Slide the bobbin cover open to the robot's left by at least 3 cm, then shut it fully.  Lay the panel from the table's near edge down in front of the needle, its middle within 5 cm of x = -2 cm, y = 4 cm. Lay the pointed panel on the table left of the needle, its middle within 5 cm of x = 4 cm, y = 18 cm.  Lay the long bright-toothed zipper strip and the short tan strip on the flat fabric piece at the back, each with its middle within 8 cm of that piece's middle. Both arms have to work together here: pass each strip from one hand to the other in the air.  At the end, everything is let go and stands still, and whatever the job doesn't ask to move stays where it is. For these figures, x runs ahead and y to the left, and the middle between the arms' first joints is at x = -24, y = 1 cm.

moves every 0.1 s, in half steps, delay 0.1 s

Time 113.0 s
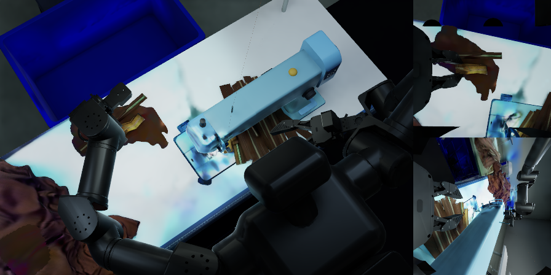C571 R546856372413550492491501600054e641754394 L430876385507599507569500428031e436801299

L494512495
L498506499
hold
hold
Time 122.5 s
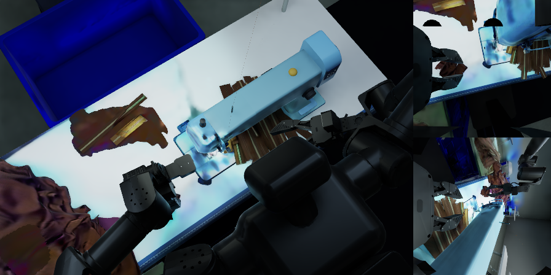C571 R546856372413550492491501600054e641754394 L475866336516599506538500408042e429798258

L447460425502500501540
L435472411502498501540
L434482408502498501528
L432492404500498503516
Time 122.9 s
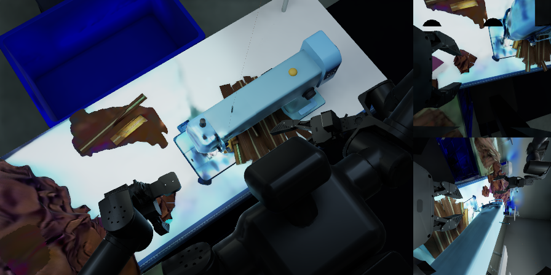C571 R546856372413550492491501600054e641754394 L465860320516598507539500408091e431781239

L433500402499496502506
L438510403
L441516408e552402464
L451524423e534426485
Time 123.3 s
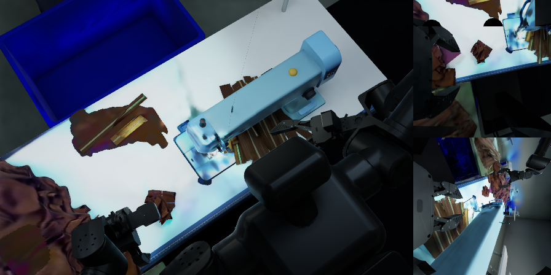C571 R546856372413550492491501600054e641754394 L452860302516598508539501408102e442759222

L458530433
L474536455
L483538470
L492530487
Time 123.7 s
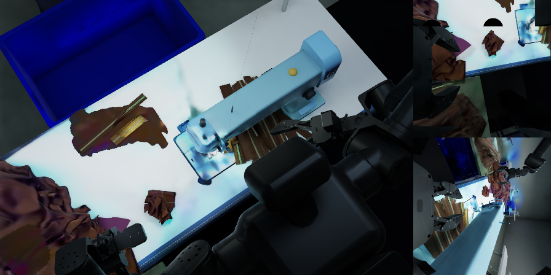C571 R546856372413550492491501600054e641754394 L445866291515599507540500408102e446751220

L498520493
L500510500
hold
hold
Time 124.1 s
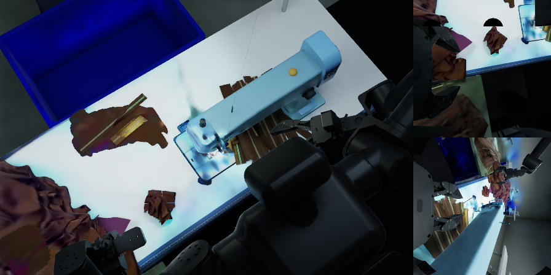C571 R546856372413550492491501600054e641754394 L445869290516599507540500408102e445752221

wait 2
L500510500
L499520502500498500500
L500534500
L500544500
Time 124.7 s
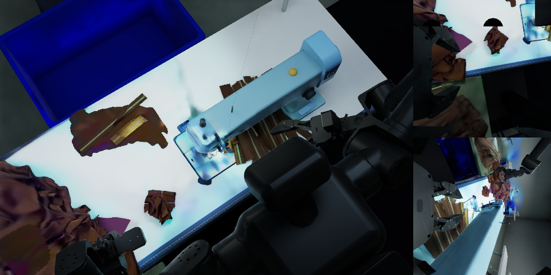C571 R546856372413550492491501600054e641754394 L444871290515599507541500409102e444753221

L501546498500498500500
L501542498
L502534497
L501526498
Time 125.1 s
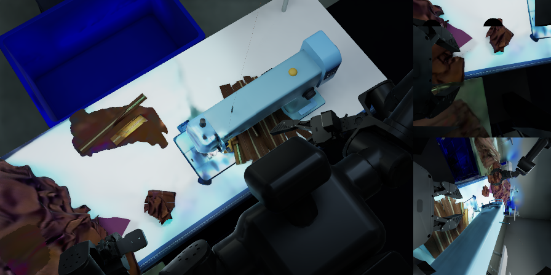C571 R546856372413550492491501600054e641754394 L444880290515599508541501409102e440759223

L501518498
L500512500
L501506498
hold
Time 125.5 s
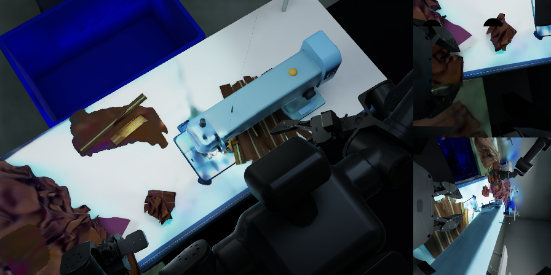C571 R546856372413550492491501600054e641754394 L444884290515599507541501409102e439761224

hold
hold
hold
L500500500500500500460
L500500500500500500460
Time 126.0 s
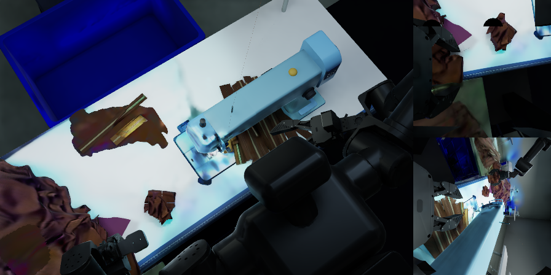C571 R546856372413550492491501600054e641754394 L444884290515599507541500409100e439762224

L500500500500500500460
L500500500500500500460
L500500500500500500460
L500500500500500500460
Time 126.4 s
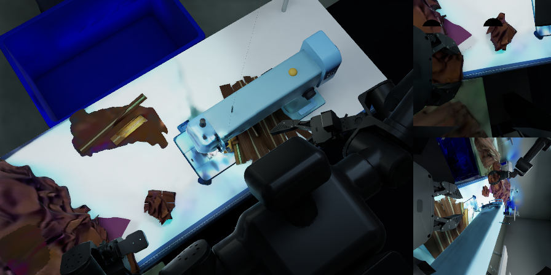C571 R546856372413550492491501600054e641754394 L444884290515599507541500409082e439761224

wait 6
L503494502
L506488505
L519474514
L528464523
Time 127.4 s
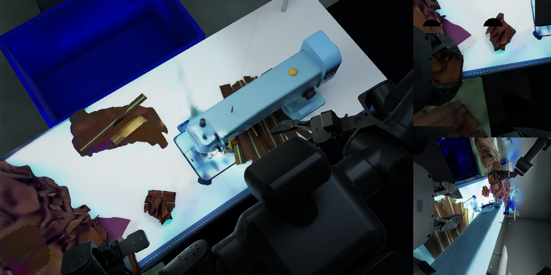C571 R546856372413550492491501600054e641754394 L446882290515599507542500409082e439761224

L539458532501502498490
L544456535
L539464532503504500490
L531472526
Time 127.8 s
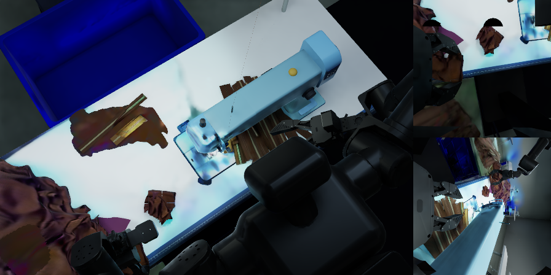C571 R546856372413550492491501600054e641754394 L453875295515599507542500409082e440760224

L516484512
L507492508
L502496501
L502498501
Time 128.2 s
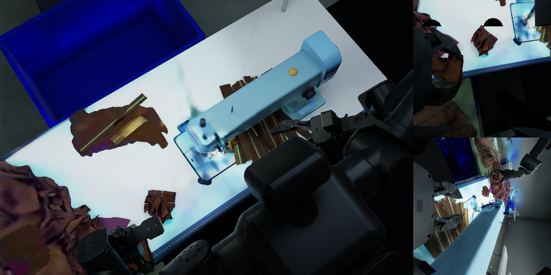C571 R546856372413550492491501600054e641754394 L455873297516598508541501409082e440760224

hold
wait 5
L510494507
L519490514500504500490
L546484535500508500490
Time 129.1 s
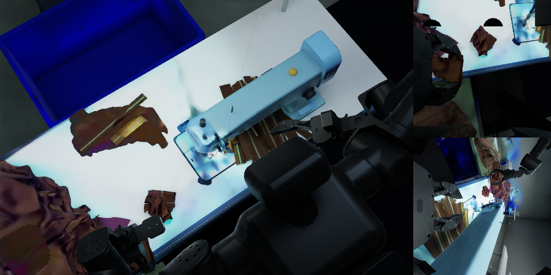C571 R546856372413550492491501600054e641754394 L457872298516598507540500408082e439762225

L566480549500510500490
L592480564502512497490
L599484572502512497490
L607490573504512495490
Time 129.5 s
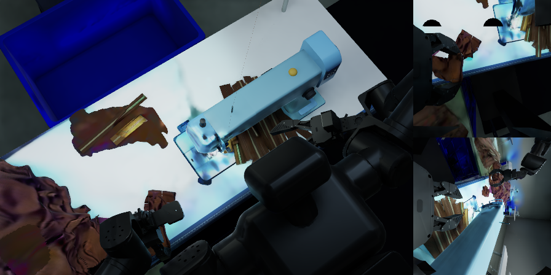C571 R546856372413550492491501600054e641754394 L470869308516599505534499406082e434775232

L610494573504510495490
L614500568502510494490
L615504569502510491490e525630634
L608508569500510490490e533600635
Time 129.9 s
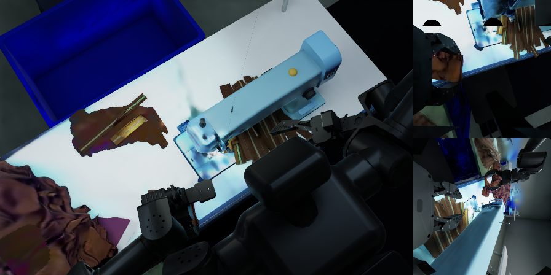C571 R546856372413550492491501600054e641754394 L491867324519598507528501404082e433804254

L608512566500508490490
L594514568502506494490
L587518563500506493490
L569532552499504494490
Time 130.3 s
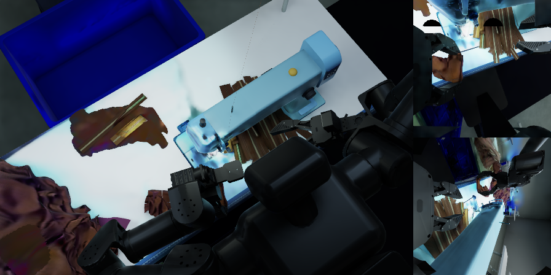C571 R546856372413550492491501600054e641754394 L512869338526596507523501403082e440819279

L556542542501502496490
L536548525
L525546514
L511534506
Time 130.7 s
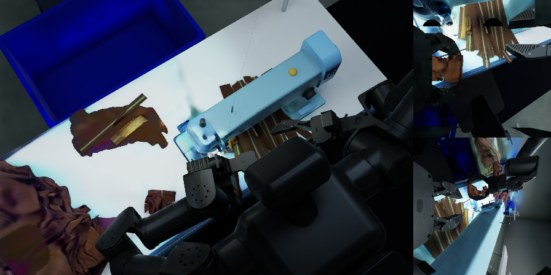C571 R546856372413550492491501600054e641754394 L522876345528596507521501402082e448825287

L507524500
L503514500
L503506500
hold
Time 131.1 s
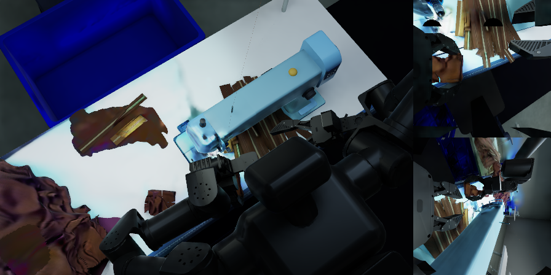C571 R546856372413550492491501600054e641754394 L523880346528596507521500402082e450827287

hold
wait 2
L500502500500500500514
L500502500500500500513
L500500500500500500512
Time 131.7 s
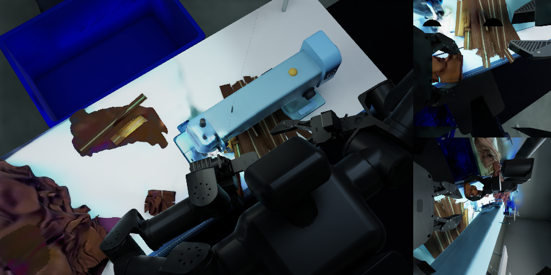C571 R546856372413550492491501600054e641754394 L523881346528596507521501402086e450827287

L500500500500500500505
hold
hold
hold
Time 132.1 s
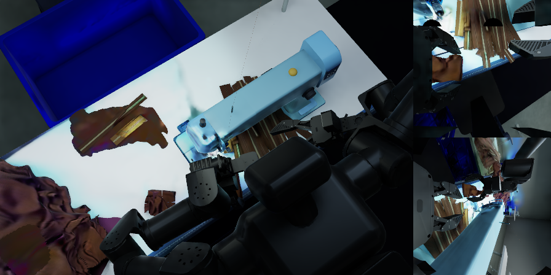C571 R546856372413550492491501600054e641754394 L523881346528596507521501402094e450827287

hold
L500486497
L500474497500500497500
L491444488
L483422480501498496500
L456420462
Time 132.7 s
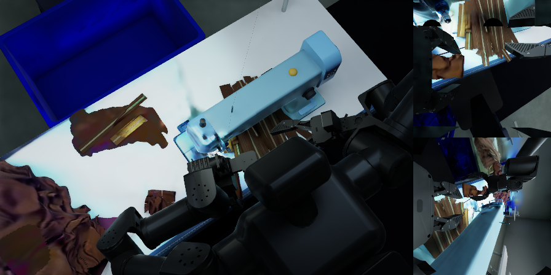C571 R546856372413550492491501600054e641754394 L522873344530595506522499402094e447824286

L429432444
L402456447502496504500
L390474457501492506500
L380486477500488507500
